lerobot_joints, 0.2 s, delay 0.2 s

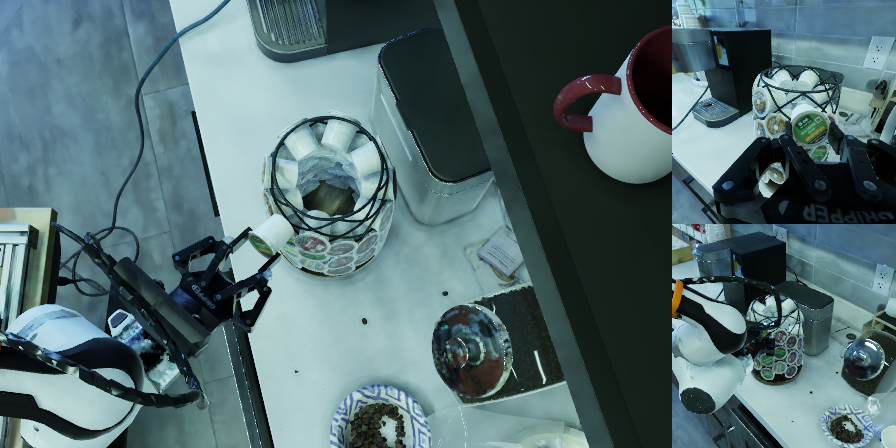R joints -2 -14 0 -152 112 125 38, 527 136 253, 64 74 -22, 76 -66 0, 48. Camera 628 -86 1157, 0 27 -96, 100 0 0
{"j1.pos": -2.1, "j2.pos": -13.7, "j3.pos": -0.5, "j4.pos": -152.0, "j5.pos": 112.0, "j6.pos": 124.8, "j7.pos": 37.5, "grip.pos": 53}

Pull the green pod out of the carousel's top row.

{"j1.pos": -1.2, "j2.pos": -12.8, "j3.pos": 0.7, "j4.pos": -151.2, "j5.pos": 114.6, "j6.pos": 126.2, "j7.pos": 36.6, "grip.pos": 42}
